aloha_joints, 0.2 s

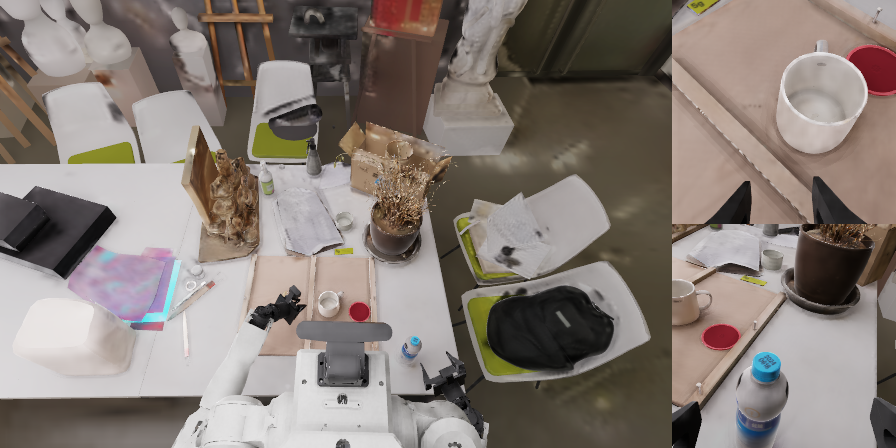R joints 57 2 -28 137 -4 -1 40, 258 -308 278, 90 32 -30, 37 -91 16, 89. L joints -10 30 -13 -107 7 33 34, 497 158 141, 52 -59 -62, -72 -69 4, 32. Camera -91 14 1552, 57 1 -82, 3 -100 1
[-0.168, 0.516, -0.219, -1.861, 0.121, 0.580, 0.602, 0.36, 0.987, 0.043, -0.494, 2.389, -0.062, -0.015, 0.706, 0.99]

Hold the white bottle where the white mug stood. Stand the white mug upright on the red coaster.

[-0.088, 0.545, -0.310, -1.851, 0.087, 0.647, 0.658, 0.37, 0.992, 0.081, -0.521, 2.280, -0.168, 0.131, 0.792, 0.99]
